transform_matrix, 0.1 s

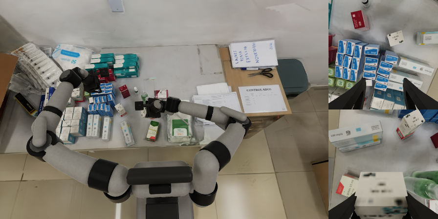R 364 80 206, 5 54 -84, 99 7 11, 44. L 475 326 298, 8 -25 -97, -95 -30 0, 47. Camera -41 -17 1161, 40 0 -91, -2 -100 -1
right matrix: -0.115 0.992 0.052 0.364 0.839 0.069 0.539 0.080 0.531 0.106 -0.840 0.206; gripper: 0.044
left matrix: 0.286 -0.955 0.078 0.475 -0.923 -0.297 -0.246 0.326 0.258 -0.001 -0.966 0.298; gripper: 0.047

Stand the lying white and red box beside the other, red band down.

right matrix: -0.041 0.999 -0.003 0.349 0.771 0.034 0.636 0.126 0.635 0.023 -0.772 0.226; gripper: 0.040
left matrix: 0.287 -0.955 0.079 0.475 -0.922 -0.298 -0.246 0.326 0.258 -0.002 -0.966 0.298; gripper: 0.049
